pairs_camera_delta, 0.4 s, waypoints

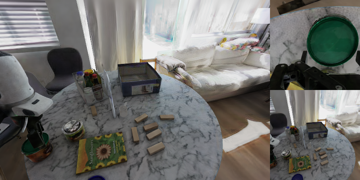R -371 197 470, -6 84 53, -60 -46 65, 88. Camera 504, 1 -82 -57

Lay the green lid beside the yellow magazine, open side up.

position x=-1 y=+2 z=+0 rotation rx=-0.3 ry=-0.2 rz=+0.2
